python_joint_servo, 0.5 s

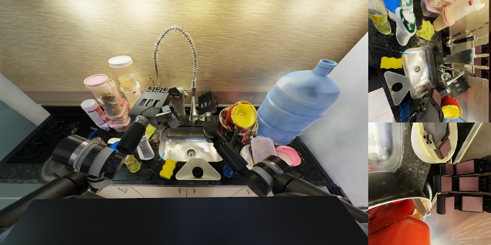R joints 144 -108 -116 -38 -95 31 64, 799 -188 104, 69 37 -63, 64 -72 28, 0, tips -16 93 160, -25 104 134, -24 99 88, -21 118 65. L joints 34 99 125 120 14 -85 150, 496 54 330, 30 -91 -28, -86 -39 32, 117, tips -33 -92 164, 54 -218 212, 49 -244 186, 46 -262 153. Torso joints 12. Base. Camera 110 2 724, 67 -1 -74, -1 -100 0
right.servo_j([2.508, -1.882, -2.017, -0.670, -1.666, 0.536, 1.114])
right.gripper.move(0.000)
right.move_thumb(-0.016, 0.093, 0.160)
right.move_index(-0.025, 0.104, 0.134)
right.move_middle(-0.024, 0.099, 0.088)
right.move_ring(-0.021, 0.118, 0.065)
left.servo_j([0.599, 1.734, 2.186, 2.093, 0.246, -1.491, 2.627])
left.gripper.move(0.117)
left.move_thumb(-0.033, -0.092, 0.164)
left.move_index(0.054, -0.218, 0.212)
left.move_middle(0.049, -0.244, 0.186)
left.move_ring(0.046, -0.262, 0.153)
torso.move(0.012)
base.move(0.000, 0.000, 0.000)

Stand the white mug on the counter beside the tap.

right.servo_j([2.553, -1.883, -2.149, -0.533, -1.684, 0.603, 1.260])
right.move_index(-0.025, 0.105, 0.135)
right.move_ring(-0.020, 0.118, 0.065)
base.move(0.000, 0.000, -0.006)
